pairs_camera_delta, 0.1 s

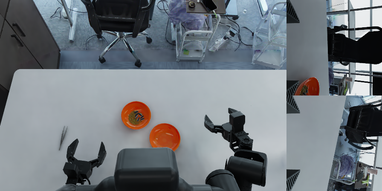R 338 75 1075, -21 -48 85, 96 -27 9, 108. L -237 194 1043, 12 -76 64, 99 11 -6, 108. Camera 1150, 0 -41 -91

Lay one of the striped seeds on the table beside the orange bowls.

R: position x=-5 y=+0 z=+1 rotation rx=-0.2 ry=-0.2 rz=-1.4 grip=-40 | L: position x=+1 y=-2 z=+3 rotation rx=-0.5 ry=+0.7 rz=+1.7
